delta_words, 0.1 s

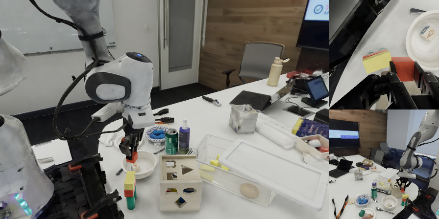R -118 444 557, -16 98 8, 34 -2 94, 29. Camera 636, 0 44 90, 100 1 0

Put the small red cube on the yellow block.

R left 5 up 6 near 29 ccw 14 tipleft 2 close 29
